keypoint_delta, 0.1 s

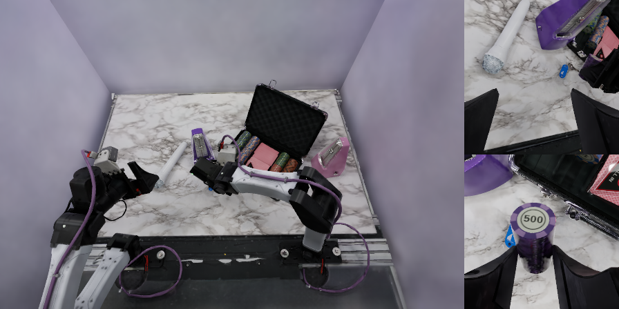R -50 830 374, -1 78 62, 99 8 -8, 39. L -289 689 316, 27 50 83, 89 -45 -2, 84. Camera 905, -1 86 50, 100 2 0

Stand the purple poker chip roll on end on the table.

R466499473475451529436457546 L500500500
